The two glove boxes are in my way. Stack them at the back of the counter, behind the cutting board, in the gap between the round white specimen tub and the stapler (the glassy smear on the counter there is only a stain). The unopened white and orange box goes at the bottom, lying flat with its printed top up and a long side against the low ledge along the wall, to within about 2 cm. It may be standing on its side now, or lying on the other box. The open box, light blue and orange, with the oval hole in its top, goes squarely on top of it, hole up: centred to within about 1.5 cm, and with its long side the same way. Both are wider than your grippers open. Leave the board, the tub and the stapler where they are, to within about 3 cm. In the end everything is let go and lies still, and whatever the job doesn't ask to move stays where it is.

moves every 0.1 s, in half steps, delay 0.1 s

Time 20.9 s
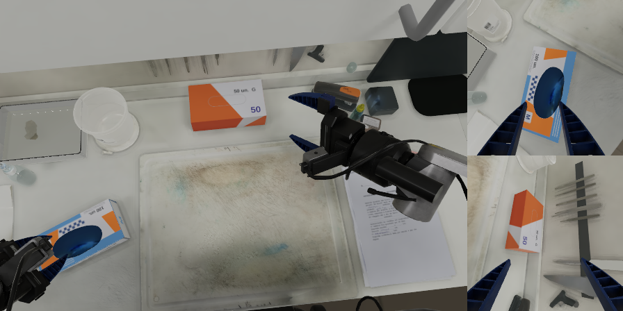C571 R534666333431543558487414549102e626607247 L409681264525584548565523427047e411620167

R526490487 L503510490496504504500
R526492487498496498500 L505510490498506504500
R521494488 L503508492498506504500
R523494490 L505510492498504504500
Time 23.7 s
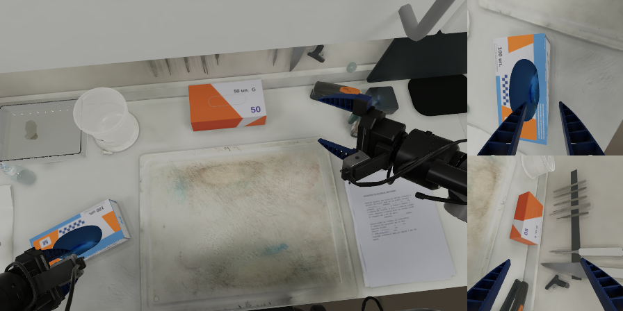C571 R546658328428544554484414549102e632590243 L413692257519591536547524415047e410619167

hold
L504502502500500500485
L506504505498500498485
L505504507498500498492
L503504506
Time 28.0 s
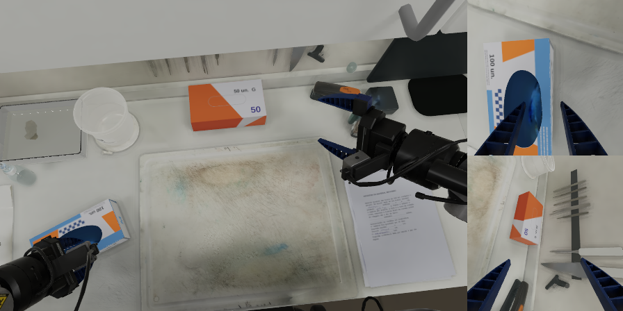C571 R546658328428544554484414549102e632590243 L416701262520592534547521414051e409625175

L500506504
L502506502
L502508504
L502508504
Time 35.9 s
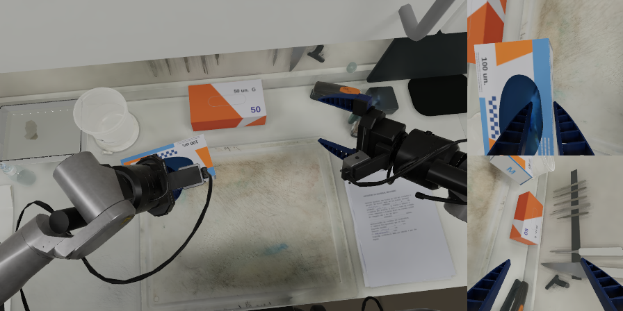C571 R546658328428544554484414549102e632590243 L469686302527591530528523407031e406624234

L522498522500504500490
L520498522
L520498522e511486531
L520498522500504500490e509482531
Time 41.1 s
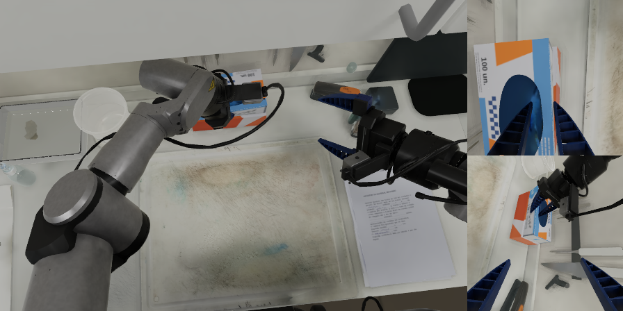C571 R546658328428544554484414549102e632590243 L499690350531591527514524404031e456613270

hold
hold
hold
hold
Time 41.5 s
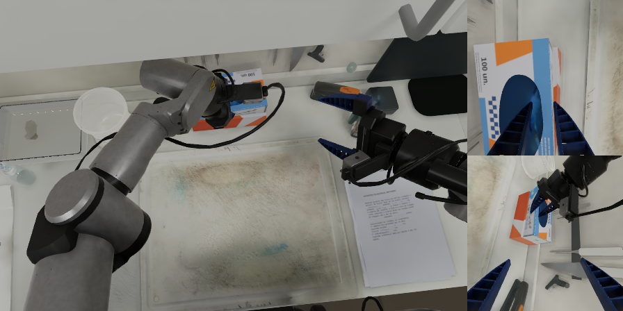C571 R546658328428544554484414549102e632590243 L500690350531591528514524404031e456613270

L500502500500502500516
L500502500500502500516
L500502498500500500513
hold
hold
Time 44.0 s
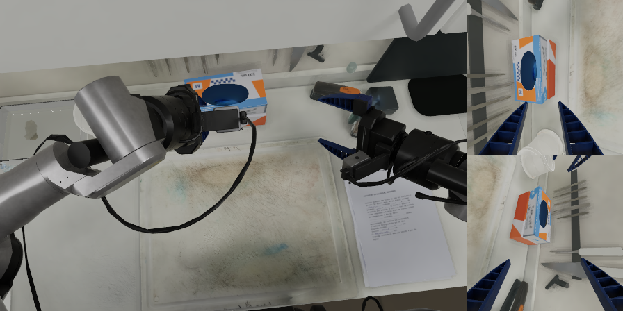C571 R546658328428544554484414549102e632590243 L486656328529584545512544411045e415606257

hold
hold
hold
hold
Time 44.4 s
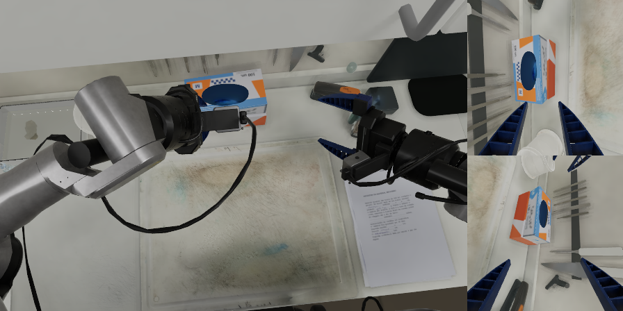C571 R546658328428544554484414549102e632590243 L486656328529584545512544411045e415606257

hold
hold
hold
hold
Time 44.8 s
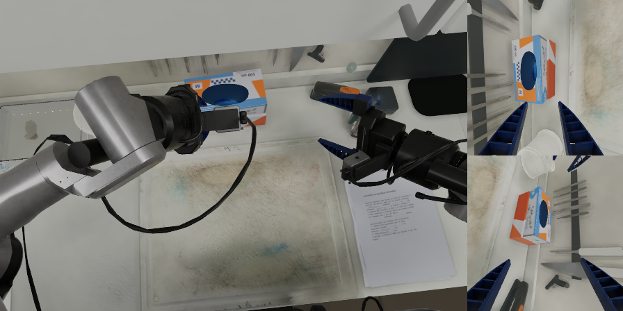C571 R546658328428544554484414549102e632590243 L486656328529584545512544411045e415606257

hold
hold
hold
hold
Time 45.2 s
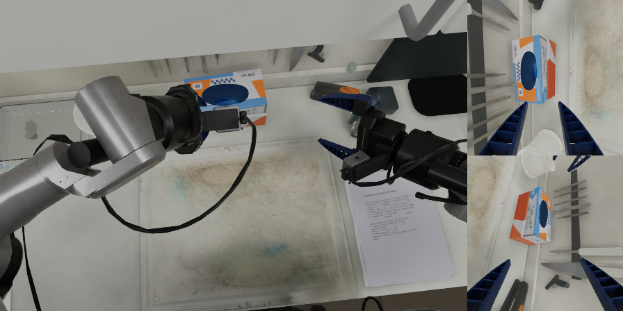C571 R546658328428544554484414549102e632590243 L486656328529584545512544411045e415606257

done
